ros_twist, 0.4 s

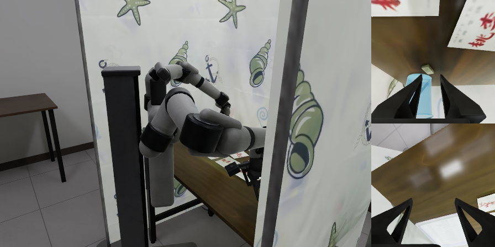R 342 -214 80, -2 -1 -100, 2 100 -1, 89. L 417 493 36, -16 36 -92, -93 -37 2, 39. Base. Camera -24 -947 616, 15 93 -34, 99 -16 0

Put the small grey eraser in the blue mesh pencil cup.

right_twist: {linear: {x: 0.000, y: 0.000, z: 0.000}, angular: {x: 0.00, y: 0.00, z: 0.00}}
right_gripper: {position: 0.089}
left_twist: {linear: {x: 0.004, y: 0.003, z: -0.001}, angular: {x: 0.01, y: -0.02, z: 0.02}}
left_gripper: {position: 0.039}
cmd_vel: {linear: {x: 0.000, y: 0.000}, angular: {z: 0.000}}
